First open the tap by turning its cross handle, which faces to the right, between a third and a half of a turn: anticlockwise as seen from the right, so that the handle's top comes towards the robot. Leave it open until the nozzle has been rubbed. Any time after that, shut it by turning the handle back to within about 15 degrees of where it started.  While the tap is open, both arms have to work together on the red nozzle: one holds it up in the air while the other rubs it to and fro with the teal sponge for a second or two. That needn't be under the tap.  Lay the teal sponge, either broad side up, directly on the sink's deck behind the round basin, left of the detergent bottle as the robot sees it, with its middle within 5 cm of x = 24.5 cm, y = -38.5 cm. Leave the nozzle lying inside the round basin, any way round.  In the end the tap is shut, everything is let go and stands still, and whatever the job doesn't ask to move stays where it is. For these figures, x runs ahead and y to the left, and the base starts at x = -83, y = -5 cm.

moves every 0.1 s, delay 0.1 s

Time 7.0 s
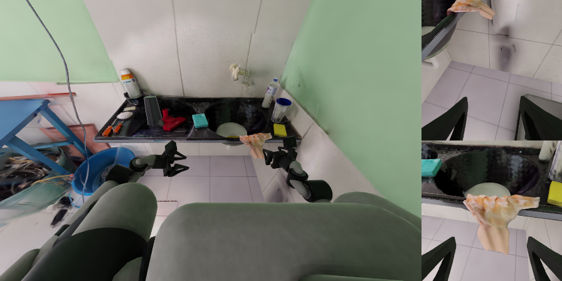C547 R573623351481534592598501520078e579606220 L475629335584547527531500405056e422588232

B519499500
B519499500
B519499500
B519499500
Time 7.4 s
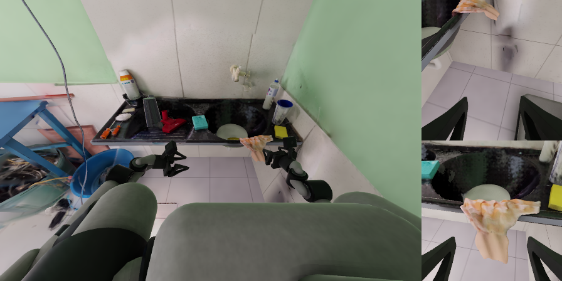C547 R574623350482534592598501519078e580607219 L476630333584547527531500405056e423589231

B519499500
B519499500
B519499500
B519499501
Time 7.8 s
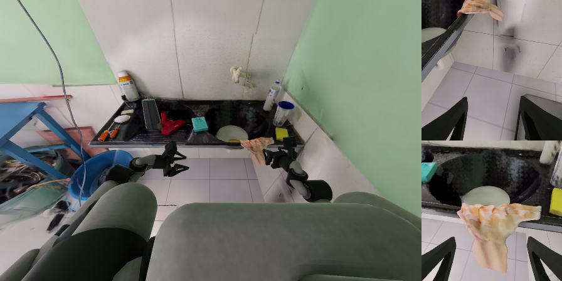C547 R577624355481534592598501520078e585607224 L479631337584547528532500405056e427590235

B519498501
B519498500
B519498500
B519499500
